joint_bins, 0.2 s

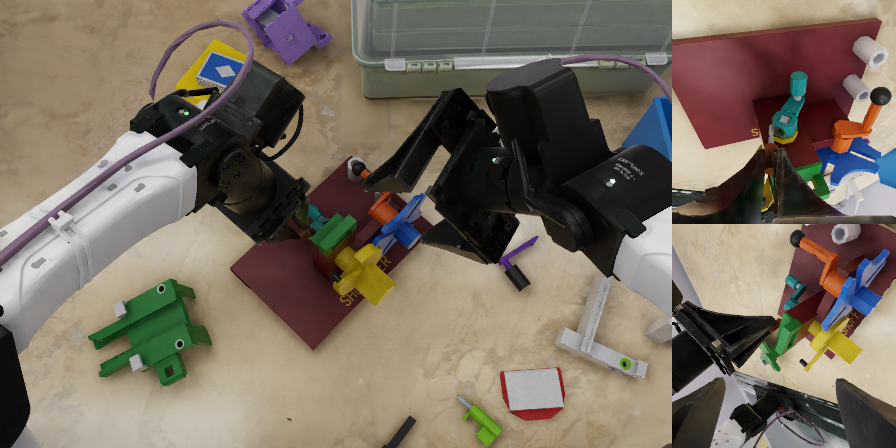R joints 27 81 66 -34 -16 64, 285 -60 199, 40 54 -74, -34 -66 -67, 89. L joints -34 103 80 -51 1 -81, 299 59 110, 20 -15 -97, 71 -66 25, 11. Camera 1 1 849, 38 1 -93, 0 -100 -1

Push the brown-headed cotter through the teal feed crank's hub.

128 128 128 128 128 128 254 127 129 127 124 127 128 0
